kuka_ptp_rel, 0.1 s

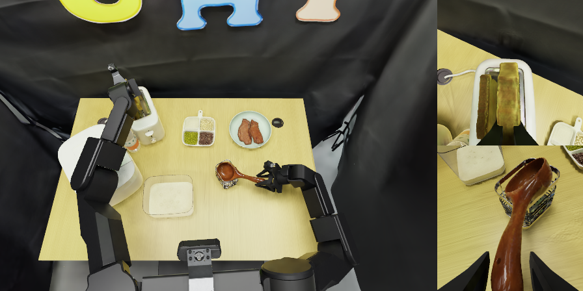R joints -16 42 14 -88 -75 61 68, 370 -219 133, 11 79 -60, 95 -27 -18, 39. L joints 75 -21 -54 49 58 41 -60, 726 286 291, 64 13 -76, 35 -93 13, 6. Camera 63 -35 1149, 42 -3 -91, -6 -100 0

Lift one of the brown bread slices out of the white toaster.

R: PTP_REL {A1 0.07, A2 -0.15, A3 -0.16, A4 -0.05, A5 0.26, A6 0.01, A7 0.03}
R: GRIP(0.0)
L: GRIP(4.8)
